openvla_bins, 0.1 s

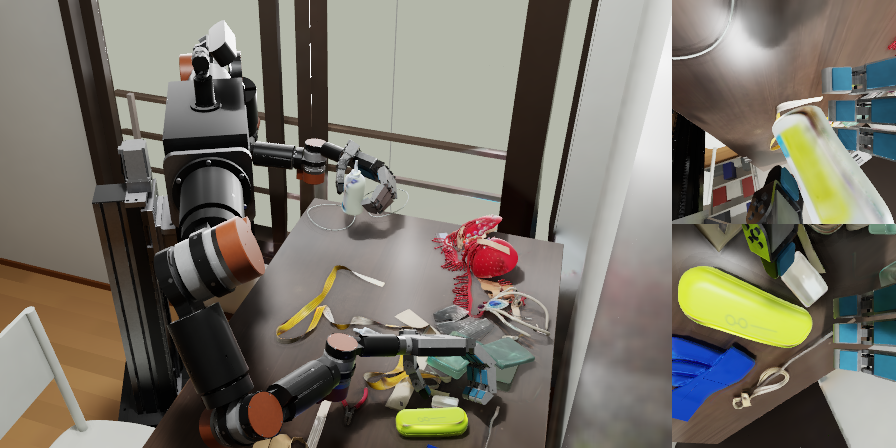R 241 380 1697, 4 100 4, -97 3 25, 66, tips -99 -56 141, -117 -137 144, -89 -153 141, -63 -170 138. L 47 -78 2155, -47 85 -24, 88 46 -9, 47, tips -101 58 140, -107 128 140, -77 139 137, -42 138 124. Camera 1316, 0 -83 -56

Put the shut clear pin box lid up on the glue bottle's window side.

128 131 131 128 128 128 125 128 128 128 128 128 128 128 128 128 128 128 128 128 128 128 128 128 128 79 128 128 128 128 128 128 128 128 128 128 128 128
